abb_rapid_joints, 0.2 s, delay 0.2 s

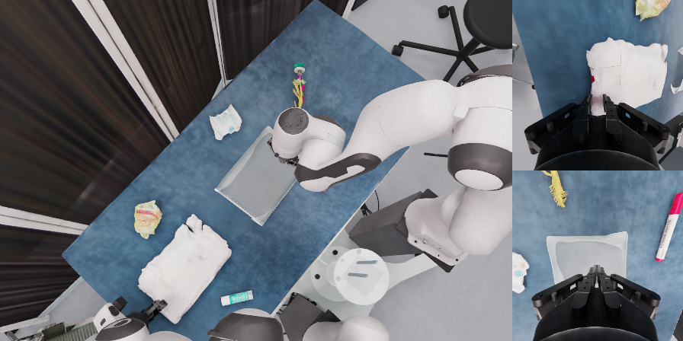R joints 8 17 11 -139 -8 156 68, 465 -84 55, 1 0 -100, -100 -3 -1, 1. L joints 25 30 12 -120 -33 128 18, 437 502 31, -2 -42 -91, -2 -91 42, 23. Camera 303 217 1210, 17 -18 -97, -74 -67 0
T_ROB_R: MoveAbsJ [7.8,16.9,10.6,-138.9,-7.7,155.9,68.5], vmax, fine, tool0;
T_ROB_R: g_MoveTo 1.3;
T_ROB_L: MoveAbsJ [25.0,29.6,12.0,-120.1,-32.7,127.8,17.7], vmax, fine, tool0;
T_ROB_L: g_MoveTo 22.6;

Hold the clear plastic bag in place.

T_ROB_R: MoveAbsJ [7.7,18.8,10.2,-137.8,-8.0,156.0,68.5], vmax, fine, tool0;
T_ROB_R: g_MoveTo 0.1;
T_ROB_L: MoveAbsJ [24.9,29.1,12.0,-120.5,-32.7,127.9,17.6], vmax, fine, tool0;
